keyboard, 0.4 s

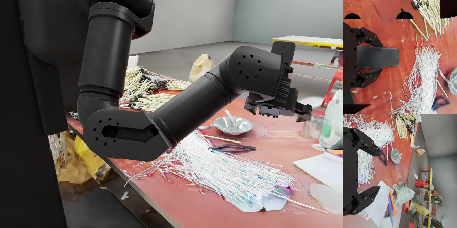R 301 297 687, 33 58 74, 91 3 -42, 108. L -218 521 978, 34 93 16, 44 0 -90, 81. Camera 528, 0 39 92, 100 0 0

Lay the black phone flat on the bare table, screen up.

L> x35
